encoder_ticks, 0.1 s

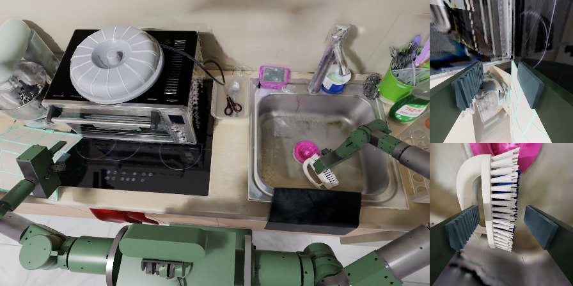R joints 42 45 -62 -100 117 60 0, 383 -498 -94, 0 1 -100, 51 -86 -1, 64. L joints -1 17 -64 -141 93 -105 -145, 313 463 138, 86 -1 -52, -51 8 -86, 46. Camera 29 -117 891, 41 7 -91, 7 -100 -5
2528,2555,1344,911,3383,2727,2052,64,2033,2243,1325,442,3110,853,402,46

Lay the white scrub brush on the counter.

2514,2557,1342,912,3375,2714,2057,64,2033,2243,1325,442,3110,853,402,46
